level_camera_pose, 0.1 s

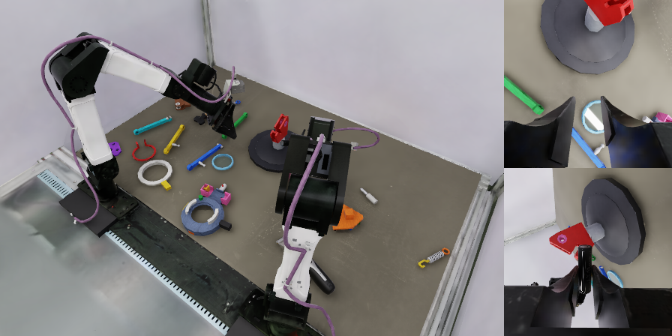R 117 656 709, 2 55 83, -11 83 -55, 18. L -64 684 801, 78 63 2, 22 -25 -94, 36. Camera 776, 0 73 68, 100 1 0
R529664427502555583489583445018 L484671450578563502522475406036

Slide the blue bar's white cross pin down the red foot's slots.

R529664427502555583489583445000 L475676447562578512544479413035
